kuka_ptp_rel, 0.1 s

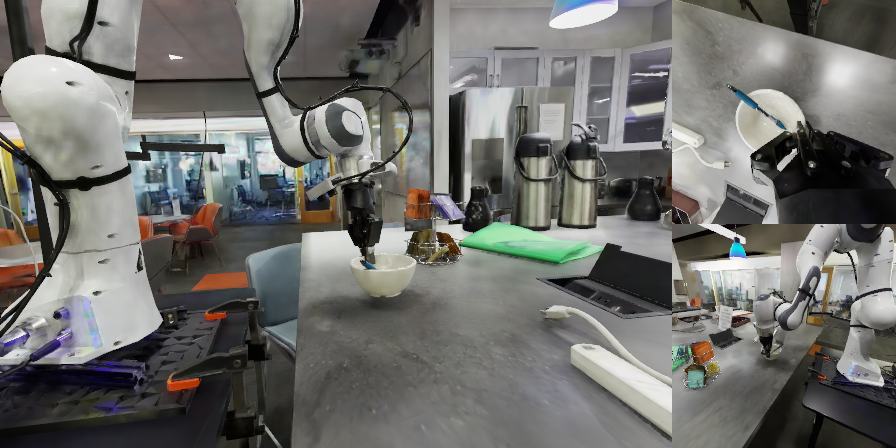R joints 14 14 7 -139 -30 148 33, 451 150 81, 6 -23 -97, -24 94 -24, 8. Camera 282 -565 276, 14 98 -16, 99 -15 -4

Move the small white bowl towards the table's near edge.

PTP_REL {A1 0.14, A2 0.64, A3 -0.16, A4 0.21, A5 -0.43, A6 0.34, A7 0.38}
GRIP(0.0)
